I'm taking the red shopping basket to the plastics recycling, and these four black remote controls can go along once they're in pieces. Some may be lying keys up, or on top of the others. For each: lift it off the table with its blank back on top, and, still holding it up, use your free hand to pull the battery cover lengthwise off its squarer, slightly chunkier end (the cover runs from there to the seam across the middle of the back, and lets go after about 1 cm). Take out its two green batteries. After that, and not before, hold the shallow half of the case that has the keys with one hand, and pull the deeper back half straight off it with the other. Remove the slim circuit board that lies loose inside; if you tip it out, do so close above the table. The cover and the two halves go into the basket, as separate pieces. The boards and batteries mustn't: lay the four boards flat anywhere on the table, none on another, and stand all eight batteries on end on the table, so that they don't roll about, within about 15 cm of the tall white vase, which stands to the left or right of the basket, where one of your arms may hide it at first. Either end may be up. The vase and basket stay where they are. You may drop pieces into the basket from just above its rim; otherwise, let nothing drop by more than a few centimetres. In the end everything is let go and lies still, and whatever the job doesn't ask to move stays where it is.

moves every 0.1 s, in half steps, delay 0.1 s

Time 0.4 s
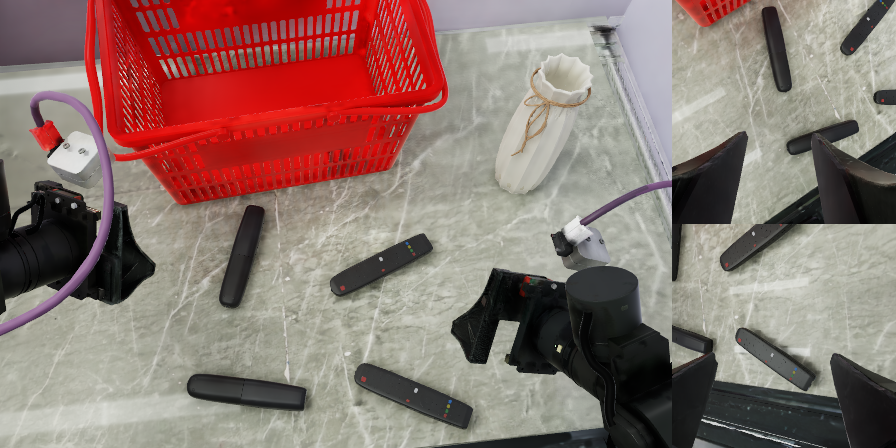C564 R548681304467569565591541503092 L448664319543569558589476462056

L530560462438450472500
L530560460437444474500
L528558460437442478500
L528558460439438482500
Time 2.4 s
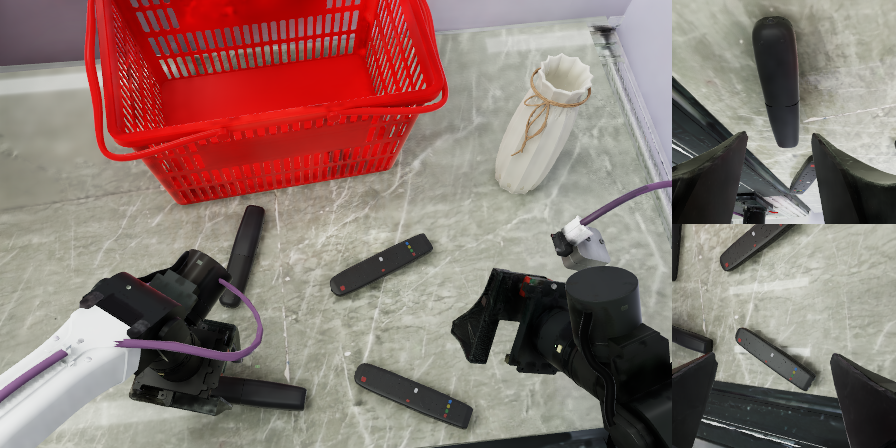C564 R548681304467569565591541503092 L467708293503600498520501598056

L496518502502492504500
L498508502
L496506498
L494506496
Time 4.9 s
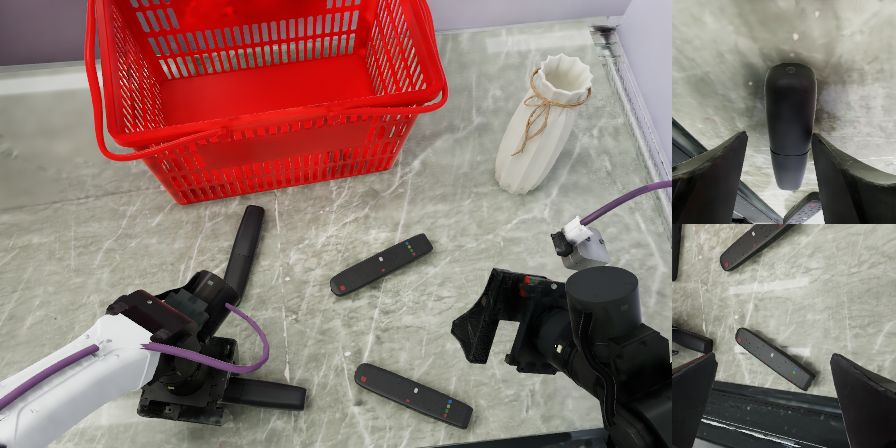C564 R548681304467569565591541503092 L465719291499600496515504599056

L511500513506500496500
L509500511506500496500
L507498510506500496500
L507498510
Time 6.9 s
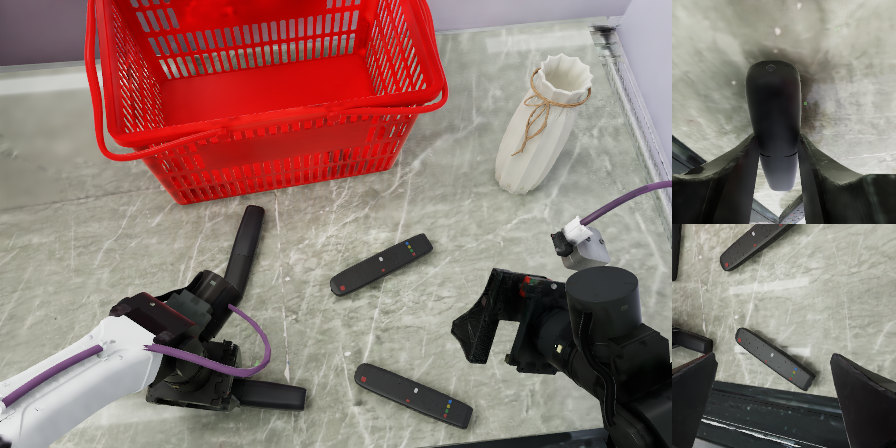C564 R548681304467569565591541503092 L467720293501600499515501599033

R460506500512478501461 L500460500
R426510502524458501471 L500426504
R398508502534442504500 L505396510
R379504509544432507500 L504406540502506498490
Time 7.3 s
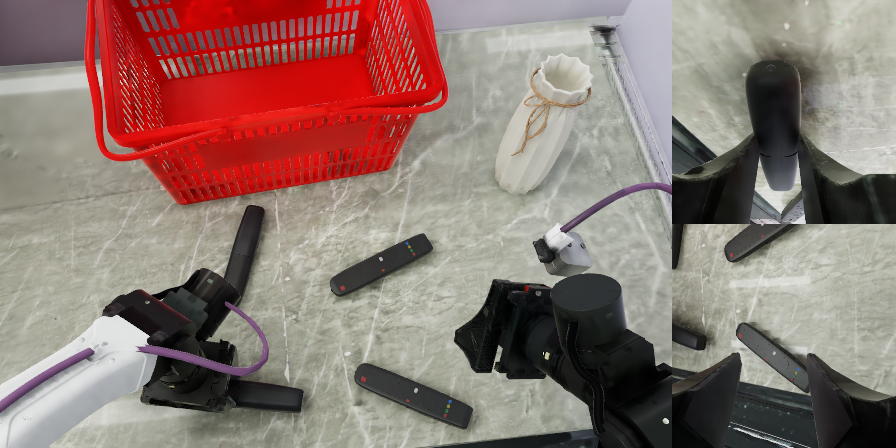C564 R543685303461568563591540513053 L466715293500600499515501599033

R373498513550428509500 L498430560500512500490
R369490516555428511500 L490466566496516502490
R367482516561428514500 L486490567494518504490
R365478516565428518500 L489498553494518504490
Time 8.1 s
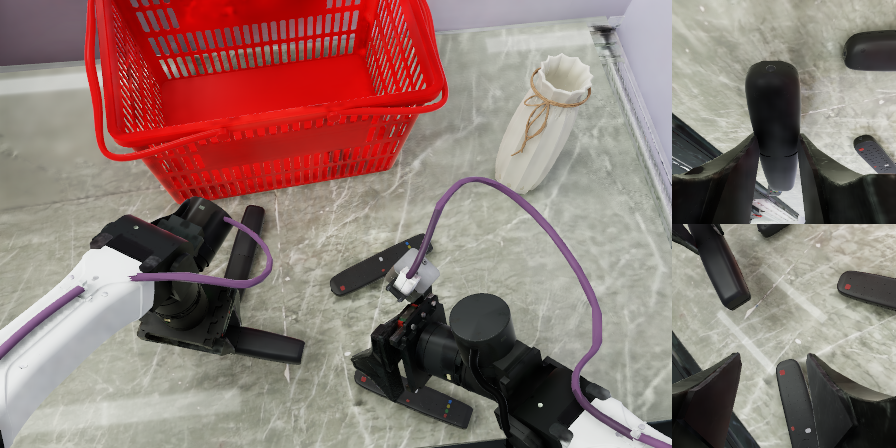C564 R509695303423546544559525577053 L467704307500600500523500597033

R362464504568434528500 L497496512
R371458510558448527500 L497496512
R375446517548462527500 L497496512
R393434522539476526500 L499498510
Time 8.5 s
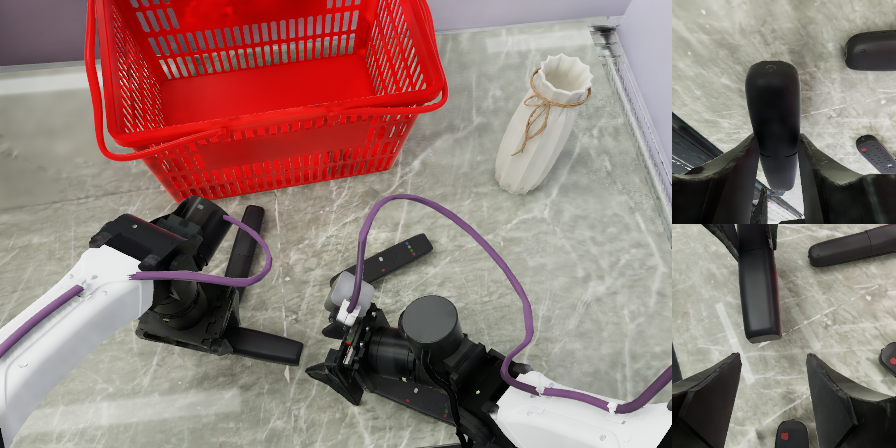C564 R493701303411536528534511593053 L467704307500600500525500597033

R413438521531486524500 L504498508
R443450515521492517500 L504500504
R461458510517494513500 L504500502
R473460508513496511500
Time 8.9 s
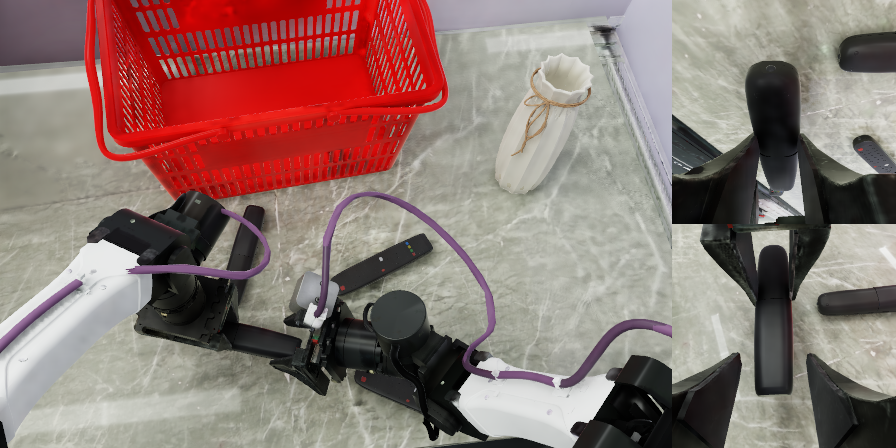C564 R483698304407528524527505596053 L466704308500600500525500597033

R475460509513496511500
R475462509511496511500
R477464509511496511500
R480468507512496509500
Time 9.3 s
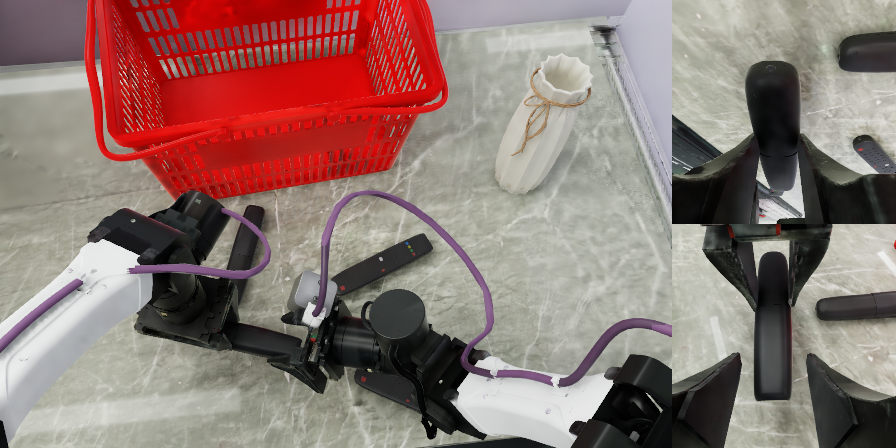C564 R482696305407526525526503596053 L466704308500600500526500597033

R488482501508498504500
R494494498
hold
hold
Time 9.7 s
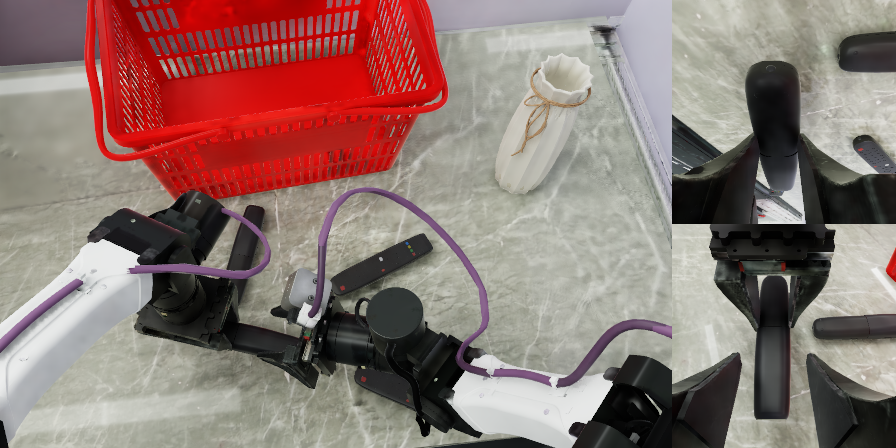C564 R480693306405522524525500597053 L466704308500600500526500597033

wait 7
R496514502
R490524501498500502500
R486534501
R482534499500498506500
R482520499502498508500
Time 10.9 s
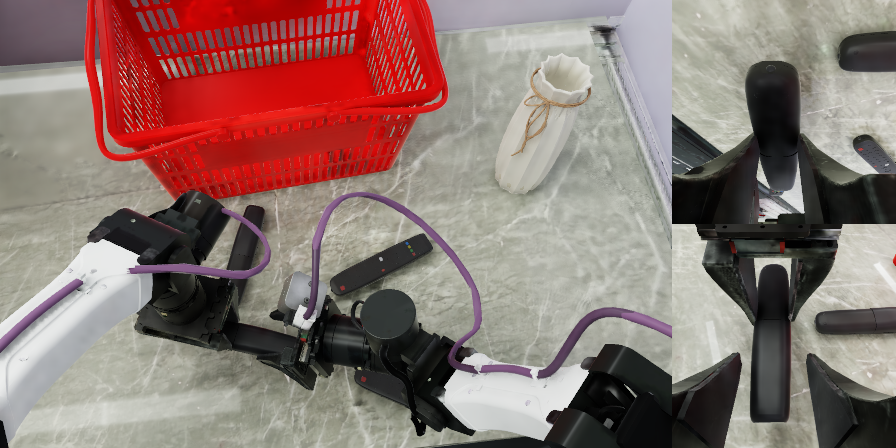C564 R479698306406524524524501597053 L466704308500600500526500597033

R482508501504500508500
R486496499504500508500
R490488499504500508500
R494486500502500506500
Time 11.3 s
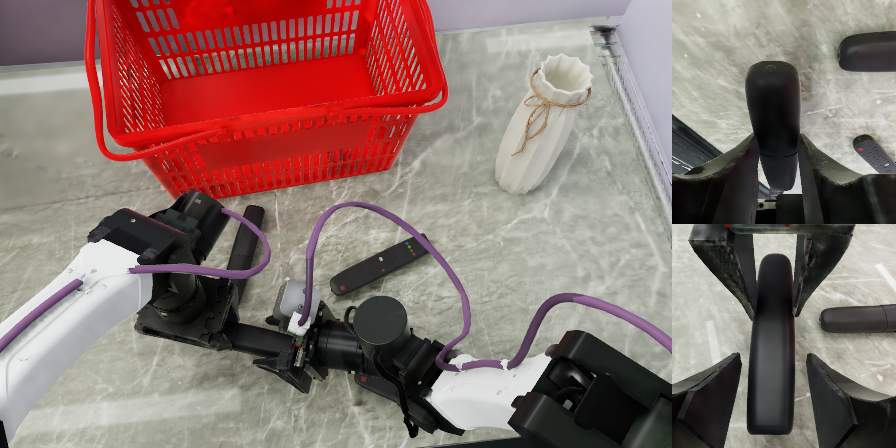C564 R477702306405523523524500597053 L466704308500600500525500597033

R496488500
R498492500
R498492500
R498494500
R498494500
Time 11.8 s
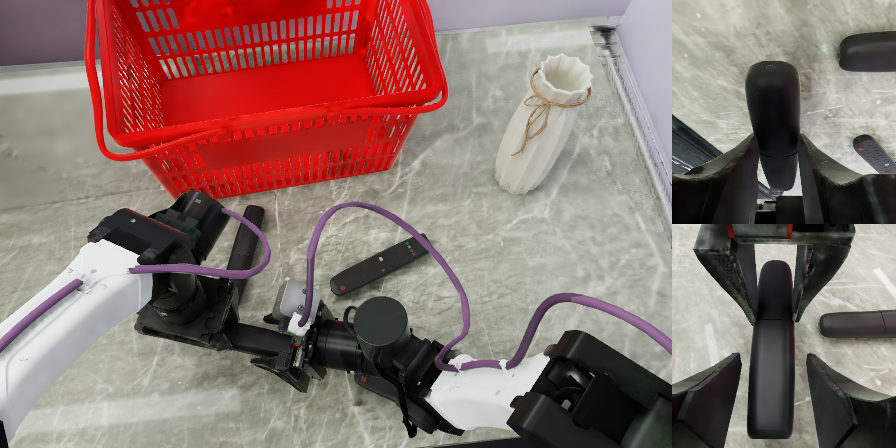C564 R477701306405521523524499597053 L466704308500600500525500597033

R498496500
hold
hold
R500498500500500502460
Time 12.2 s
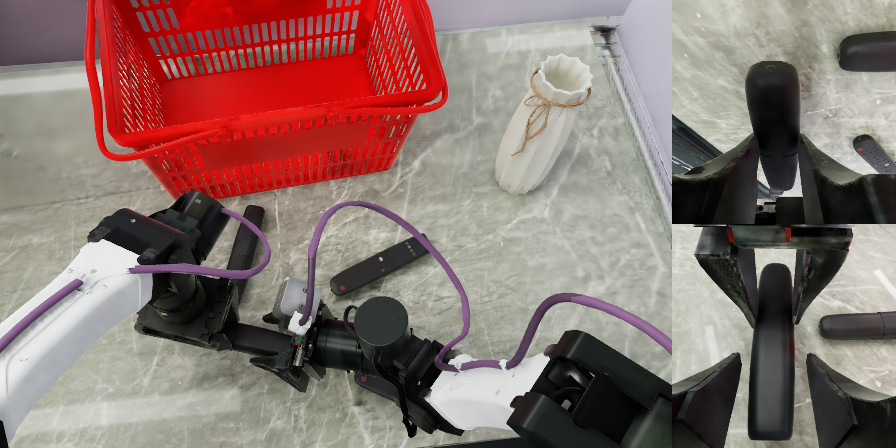C564 R476701306405521523524500597053 L466704308500600500525500597033

R500500498500500500460
R500500498500500500460
R500500500500500500466
R500500500500500500466
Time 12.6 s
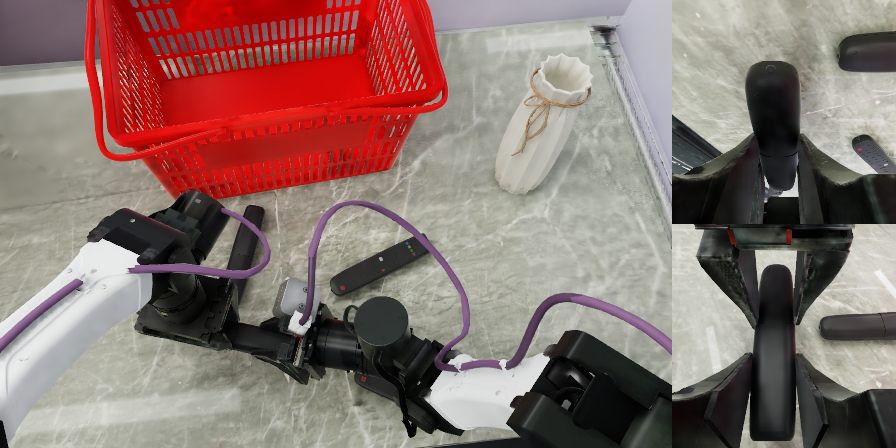C564 R476701306405520523524500597034 L467704309500600500525500597033

R500500500500500500466
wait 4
R510500497 L496500500500500504490
R518500495 L492502500
R527502492 L486502501500500508490
R535502490 L484502501500498508490
R551500489 L480504501499498510490
R563498484 L472504504501498514490
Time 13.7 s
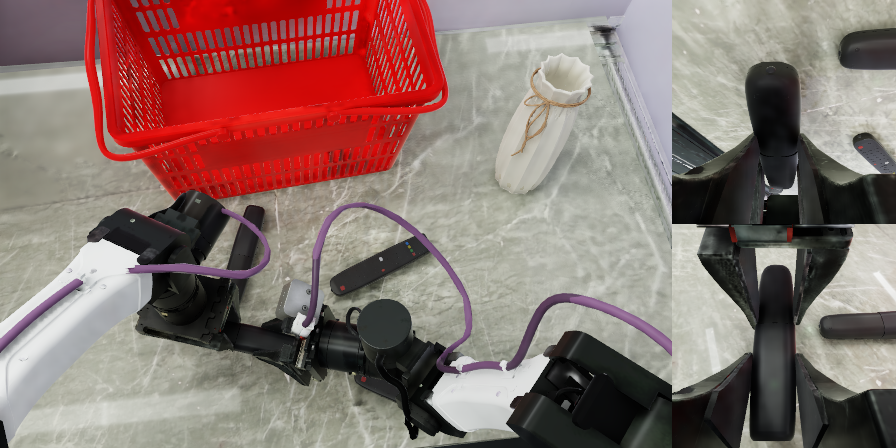C564 R477700305405519524524500597034 L467704308502600499525500597033

R573496480 L468506506503498516490
R577498479 L459508510505498522490
R581502479 L447512513506496528490
R583504479 L433514516508494535490
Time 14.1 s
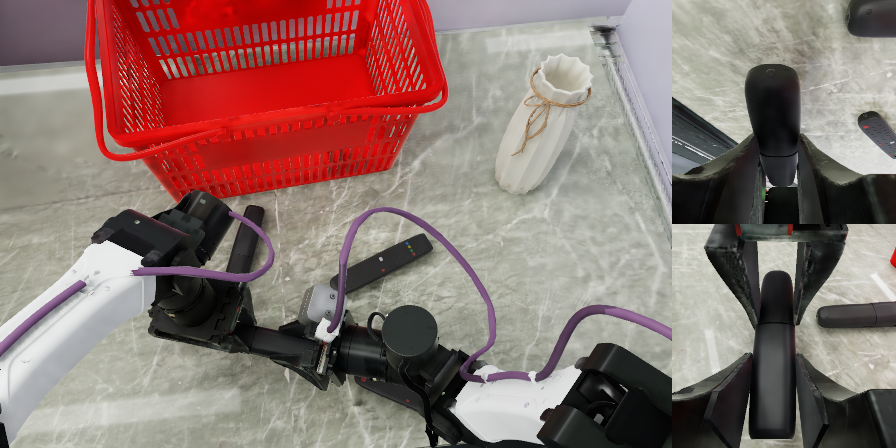C564 R483698304405517525525500597034 L473702307512599497527500596033

R569512482498498494490 L421520517508492541490
R551518485496496494490 L413522517508492543490
R521514487498494494490 L452514503502498526490
R515518485498494494490 L478508495499502514490
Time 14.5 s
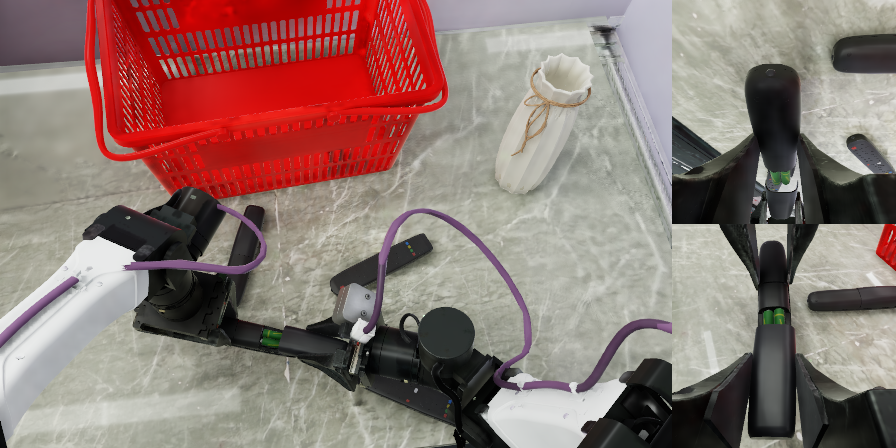C564 R491697303405517526527500596034 L465703310500600501523499597033

R515518487498496494490 L492506494498502506490
R515518489498496494490 L498506492
R515516491498498494490 L504504494
R510510493 L504504494
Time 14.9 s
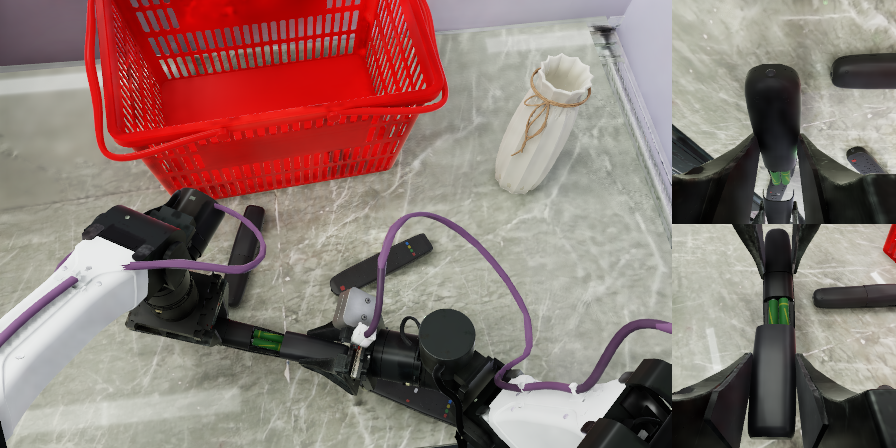C564 R492698302405518524525500597034 L463704310494600502523500597033

R508504498 L504504496
L504504496
L504502496
L504500496
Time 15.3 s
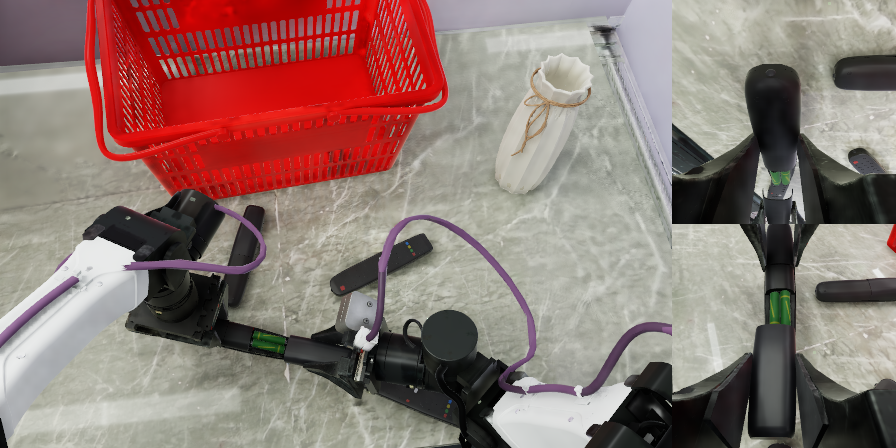C564 R493699301405520524524500597034 L463704310494600501523500597033

L504500498
hold
hold
hold
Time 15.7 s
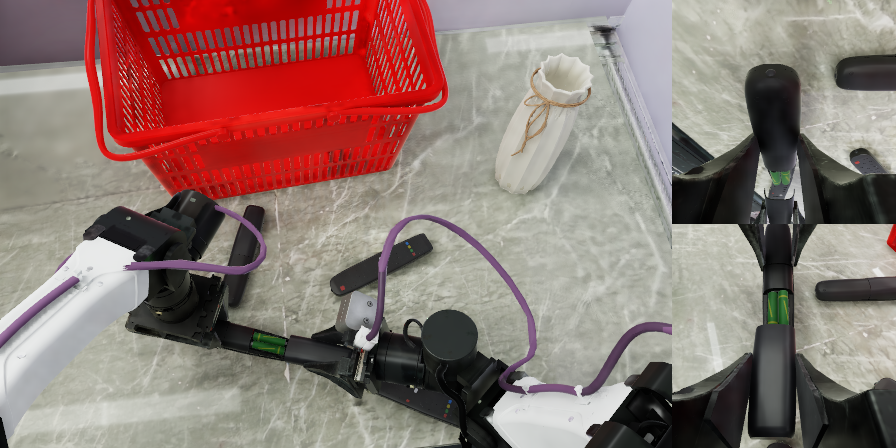C564 R493699301405520524524500597034 L463704309494600501524501597033

hold
hold
hold
R506476500
R514454499
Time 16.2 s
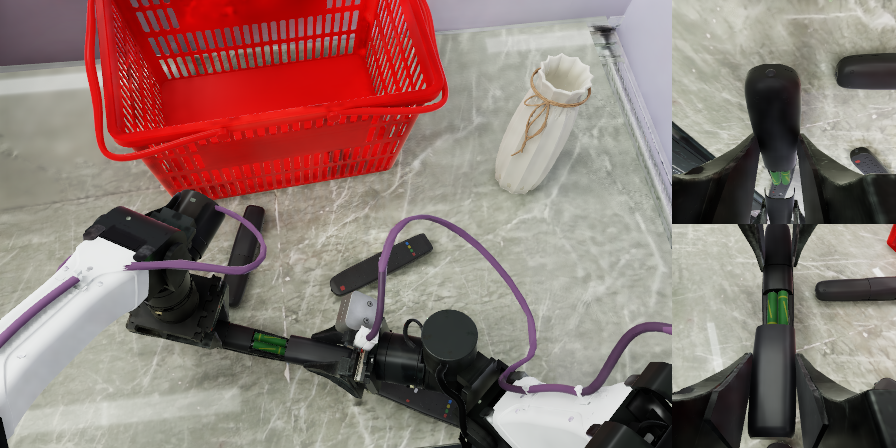C564 R493699301405520524524500597034 L463704309495600500524501597033

R525420525498510498490 L500504500500500498490
R529402554496516496490 L502508500498500496490
R525406584492526492490 L504518500499500490490
R522414601489530489490 L508522504499500486490
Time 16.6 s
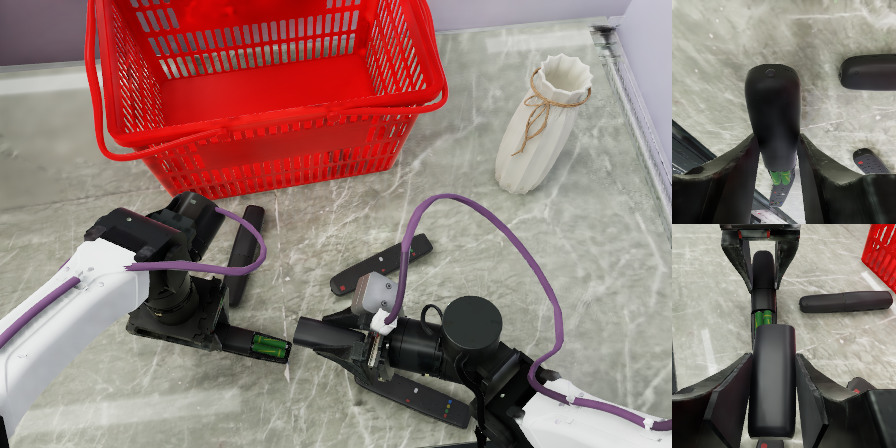C564 R497685306406517530530499595034 L463705308495600499524502597033

R524436606485534485490 L510526509499500482490
R528442610481538485490 L509524515501500480490
R529440616483542485490 L513524517503502478490
R529440620483544487490 L513524515503502478490
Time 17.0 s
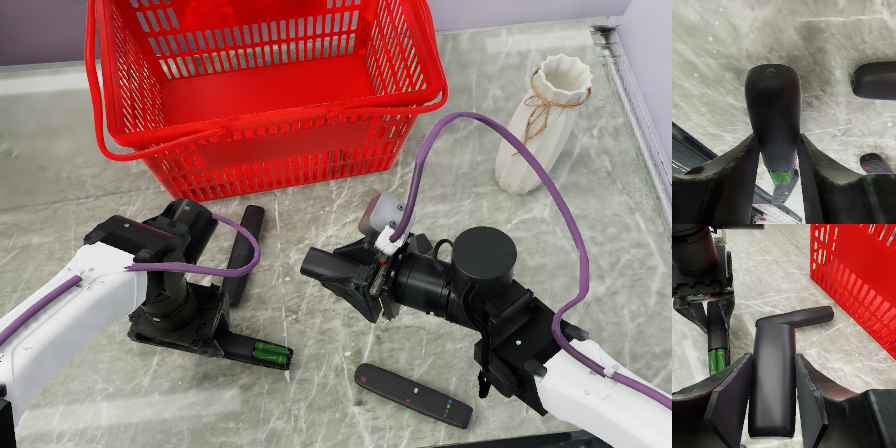C564 R500670322412520543544499590034 L463709307501600495524504597033

R531454626481546487490 L515524515503502476490
R532464630479546487490 L515524517503502476490
R529478612481542489490 L515522517503502476490
R527486594483536491490 L517520517503502478490
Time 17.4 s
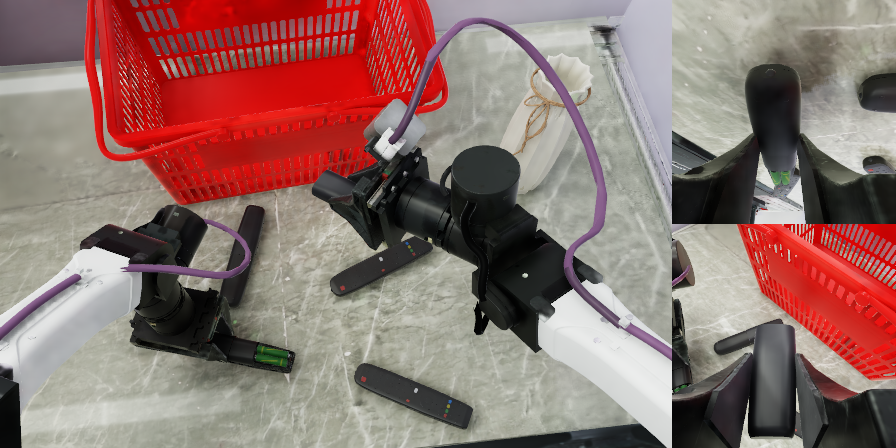C564 R504658340423525559561500580034 L464714307510599493525504597033

R523492578484532491490 L517516517505502478490
R520490575486530493490 L515514515505502480490
R519486577488530495490 L513510515505500482490
R519486577490530495490 L511506515505500486490
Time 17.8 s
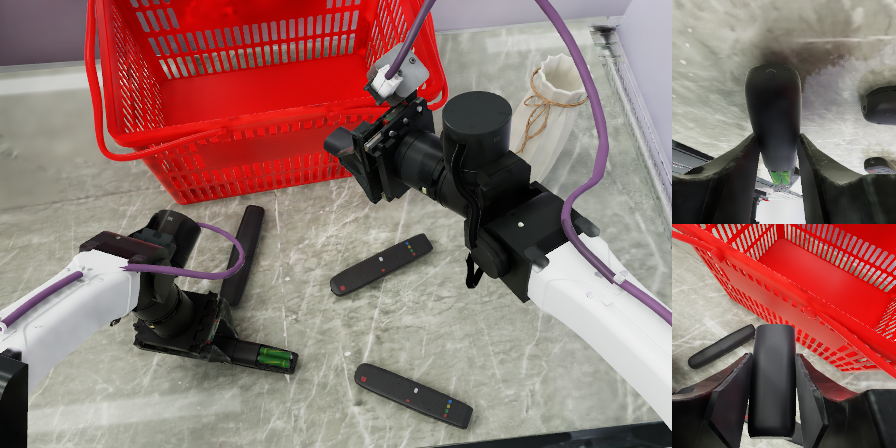C564 R507654351433531567571500571034 L465717307517598492526503597033

R519486579490530495490 L511502515505500488490
R519486579492530496490 L509498515504500492490
R520486603490534495490 L507496512504500492490
R523486624490540493490 L505496512504498494490
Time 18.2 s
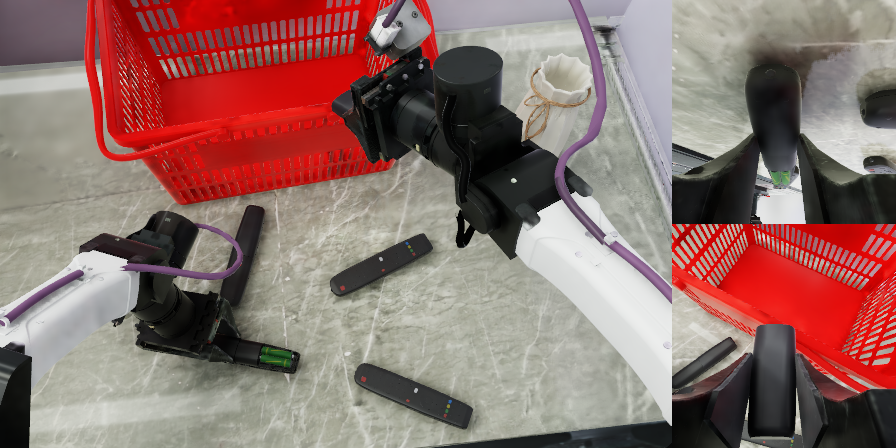C564 R509651362442534574579500562034 L465718307520598492526502596033

R508500639490538495490 L505496512504498494490
R496524636490532495490 L505498510
R483546611490522495490 L504498506
R476552593490514497490 L502498504
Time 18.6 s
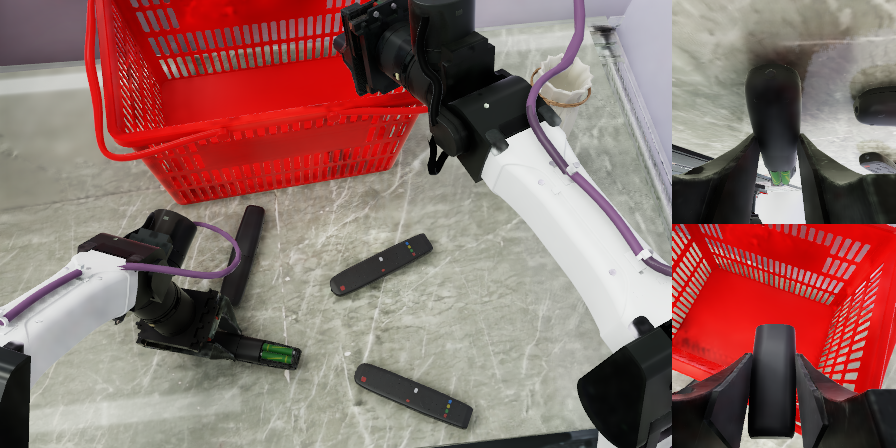C564 R508648385454535582587499549034 L466718309522597494526500597033

R480544567492510498490
R483528553494508500490
R492514532496506502490
R497508518498506502490
